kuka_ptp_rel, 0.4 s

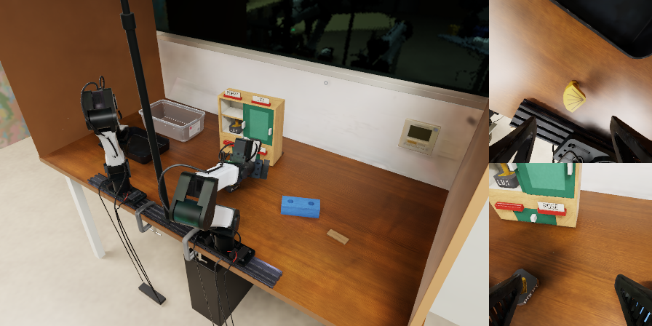R joints 14 44 20 -6 -1 -1, 280 -176 163, 84 23 -50, 26 -96 1, 92. L joints 54 69 45 -65 -1 19, 109 392 105, 2 3 -100, 55 -84 -1, 70. Camera -598 -742 901, 67 47 -57, 57 -82 -1

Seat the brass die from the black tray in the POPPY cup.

R: GRIP(92.4)
L: PTP_REL {A1 0.45, A2 0.26, A3 0.18, A4 0.14, A5 0.22, A6 0.45}
L: GRIP(69.1)
